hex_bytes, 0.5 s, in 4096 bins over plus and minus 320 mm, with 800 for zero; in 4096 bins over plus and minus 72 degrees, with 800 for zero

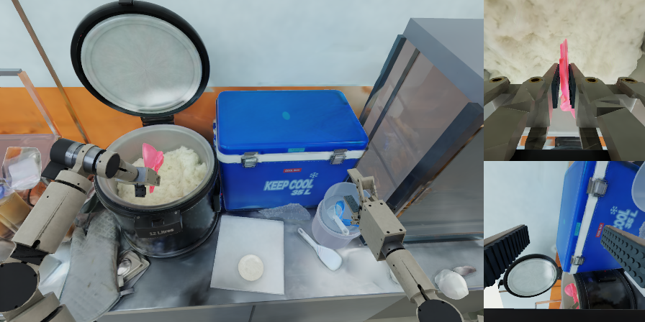R 279 512 392, -10 23 97, 17 96 -21, 75. L -255 710 527, 1 86 50, -100 0 2, 9. Camera 988, 3 75 66, 100 -4 0

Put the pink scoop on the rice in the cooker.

80080080080080080000085B7FB89B800800800FFF
